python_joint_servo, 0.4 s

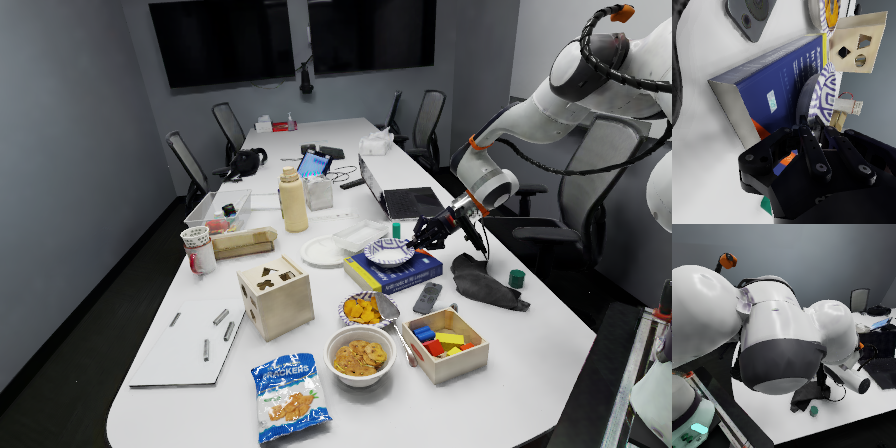R joints -55 61 21 -88 55 128 -48, 628 -263 79, 54 65 -53, 34 41 85, 14. Camera 91 546 618, 66 -62 -42, -71 -70 -9
arm.servo_j([-0.962, 1.070, 0.360, -1.543, 0.959, 2.235, -0.840])
arm.gripper.move(0.014)

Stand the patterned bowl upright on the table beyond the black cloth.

arm.servo_j([-0.949, 1.086, 0.362, -1.537, 0.962, 2.249, -0.843])
